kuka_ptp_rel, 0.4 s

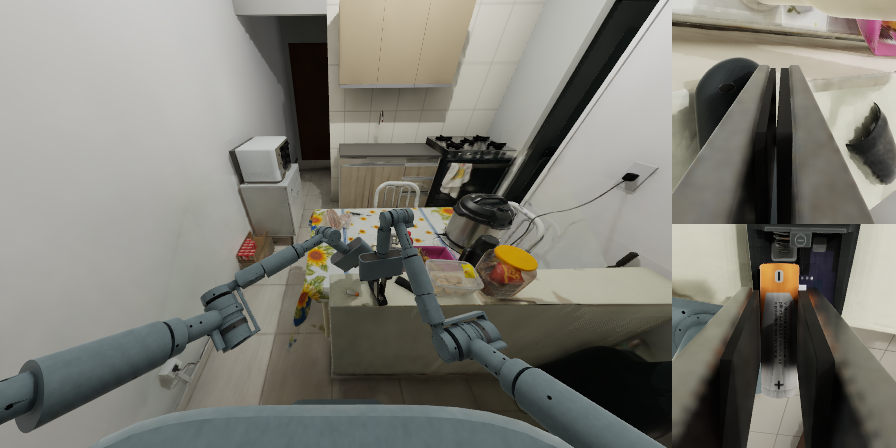R joints 149 -100 -99 -66 2 130 4, 473 -163 54, -19 -3 -98, 18 -98 0, 13. L joints -141 -108 143 -49 -49 57 -52, 606 -150 31, 10 -65 -76, 10 -75 65, 1. Base. Camera 69 -5 694, 79 0 -61, 0 -100 -1

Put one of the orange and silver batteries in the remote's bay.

R: PTP_REL {A1 -0.04, A2 0.74, A3 -1.02, A4 1.27, A5 1.96, A6 -0.76, A7 0.91}
R: GRIP(0.0)
L: PTP_REL {A1 -0.12, A2 -0.06, A3 -0.05, A4 0.17, A5 -0.10, A6 0.03, A7 0.06}
L: GRIP(2.2)
